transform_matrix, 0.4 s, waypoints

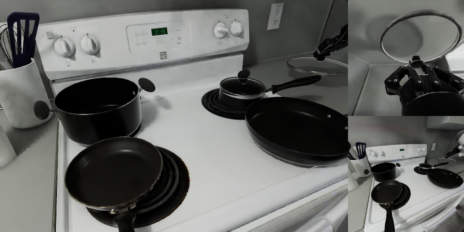R 680 -363 114, 66 -7 -75, 14 99 2, 37. Camera 201 574 390, 74 -41 -54, -49 -87 -2
matrix: -0.738 0.139 0.660 0.680 0.120 0.990 -0.074 -0.363 -0.664 0.024 -0.747 0.114; gripper: 0.037

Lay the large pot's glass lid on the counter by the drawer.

matrix: -0.693 0.128 0.709 0.707 0.091 0.992 -0.090 -0.378 -0.715 0.002 -0.699 0.082; gripper: 0.000
